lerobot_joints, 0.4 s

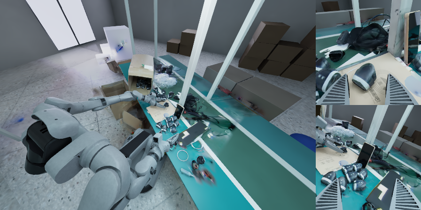R joints -156 5 4 -166 -21 -23 16, 356 -255 186, 92 1 -40, 14 -94 31, 119. L joints 43 26 51 -62 -30 11 -31, 713 -36 52, 52 -72 -46, -83 -56 -6, 87. Camera -2 -358 871, 59 33 -73, 50 -87 1
{"right_j1.pos": -156.3, "right_j2.pos": 5.2, "right_j3.pos": 4.4, "right_j4.pos": -166.3, "right_j5.pos": -21.4, "right_j6.pos": -23.3, "right_j7.pos": 16.3, "right_grip.pos": 99, "left_j1.pos": 43.4, "left_j2.pos": 25.9, "left_j3.pos": 50.7, "left_j4.pos": -61.6, "left_j5.pos": -29.6, "left_j6.pos": 11.4, "left_j7.pos": -30.9, "left_grip.pos": 73}

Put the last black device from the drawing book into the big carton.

{"right_j1.pos": -156.3, "right_j2.pos": 5.2, "right_j3.pos": 4.4, "right_j4.pos": -166.3, "right_j5.pos": -21.4, "right_j6.pos": -23.3, "right_j7.pos": 16.3, "right_grip.pos": 99, "left_j1.pos": 41.8, "left_j2.pos": 25.1, "left_j3.pos": 51.1, "left_j4.pos": -58.6, "left_j5.pos": -29.3, "left_j6.pos": 9.6, "left_j7.pos": -32.8, "left_grip.pos": 72}
